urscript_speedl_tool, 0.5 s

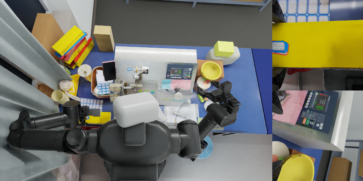R 439 1084 407, -31 58 75, 93 1 37, 92. L -345 1274 219, 0 100 0, -2 0 -100, 82. Camera 1297, 0 95 32, 100 0 0

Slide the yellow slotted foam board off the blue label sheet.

speedl(in_tool([0.000, 0.000, 0.000, 0.00, 0.00, 0.00]), a=5) # right
rq_move(0) # right
speedl(in_tool([0.000, -0.001, 0.000, 0.00, -0.02, 0.00]), a=5) # left
rq_move(48) # left
